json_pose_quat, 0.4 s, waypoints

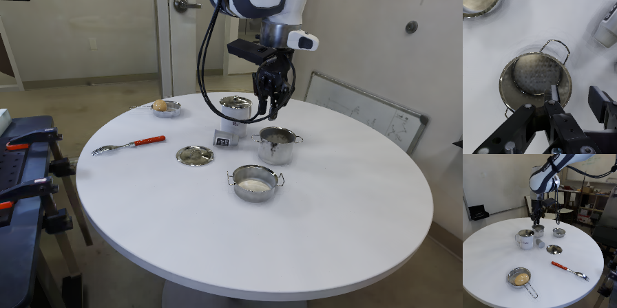R 699 -34 114, -2 0 -100, -14 99 1, 37. Camera 311 -599 393, 39 76 -52, 90 -43 6
{"arm": {"position": [0.699, -0.034, 0.114], "rotation": [0.011, 0.068, -0.998, -0.002], "gripper": 0.037}}

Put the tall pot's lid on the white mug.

{"arm": {"position": [0.711, -0.031, 0.105], "rotation": [0.002, 0.069, -0.998, 0.000]}}
